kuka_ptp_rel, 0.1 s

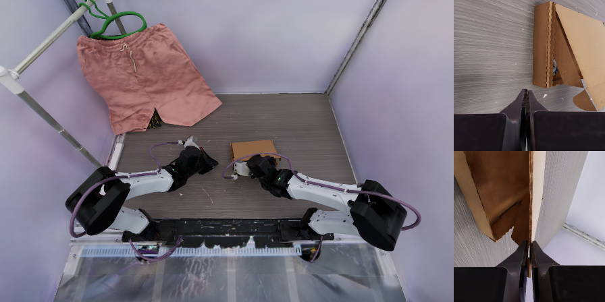R joints 50 73 31 -6 35 -58, 275 -166 104, 79 6 -61, 61 5 79, 1. L joints -40 84 29 20 -5 -59, 276 51 69, 68 -46 -57, 8 -73 68, 0. Camera -116 -7 855, 49 1 -87, -1 -100 -1

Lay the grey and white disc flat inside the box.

R: PTP_REL {A1 0.33, A2 0.91, A3 -0.96, A4 1.71, A5 0.29, A6 0.30}
R: GRIP(0.0)
L: PTP_REL {A1 -0.06, A2 -0.01, A3 0.00, A4 0.02, A5 -0.04, A6 0.03}
